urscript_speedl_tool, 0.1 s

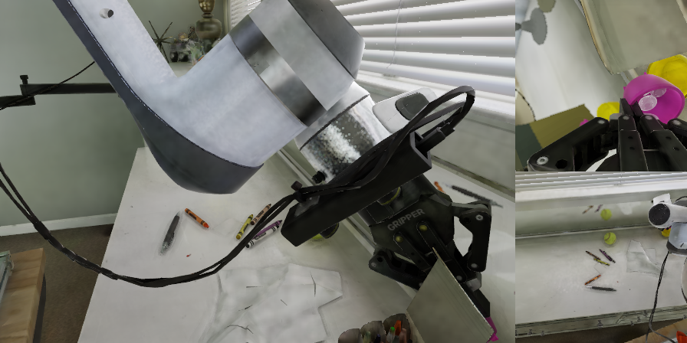R 207 234 251, 59 70 -39, -60 71 37, 4. Camera 344, 0 37 93, 100 0 0

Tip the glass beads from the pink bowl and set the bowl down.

speedl(in_tool([0.028, -0.002, 0.033, 0.47, 0.15, -0.09]), a=5)
rq_move(254)
